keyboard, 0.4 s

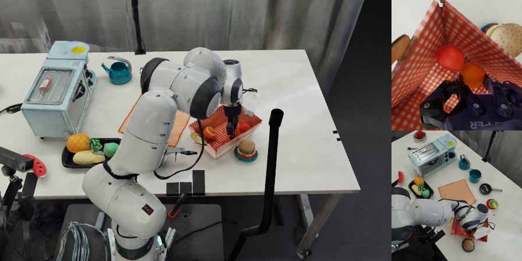R 167 1120 949, 11 97 -20, -28 -16 -95, 44. Camera 1157, 0 76 65, 100 0 0

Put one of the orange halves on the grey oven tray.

> a48 r67 w20 i1 e6 x40
